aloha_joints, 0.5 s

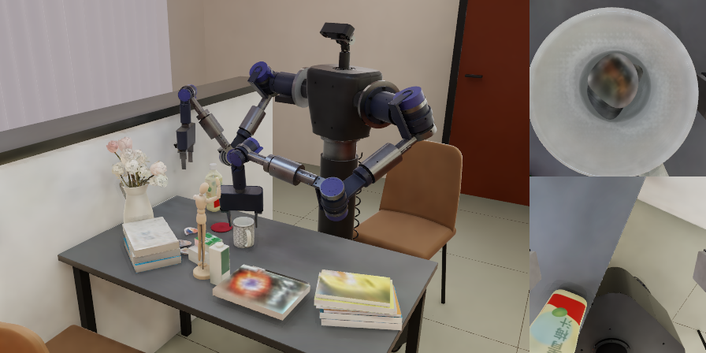R joints 132 -85 -54 -111 -32 143 1, 426 -476 181, 1 -2 -100, -68 -73 1, 90. L joints 28 83 -27 -71 -74 89 60, 446 34 87, -23 -26 -94, -76 65 0, 90. Camera 1327 1480 891, -53 -78 -34, -83 56 0
[0.484, 1.445, -0.480, -1.238, -1.293, 1.555, 1.044, 1.00, 2.299, -1.489, -0.950, -1.929, -0.565, 2.501, 0.017, 1.00]

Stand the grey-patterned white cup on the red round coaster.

[0.499, 1.446, -0.470, -1.222, -1.283, 1.535, 1.064, 0.99, 2.299, -1.489, -0.950, -1.929, -0.565, 2.501, 0.017, 1.00]
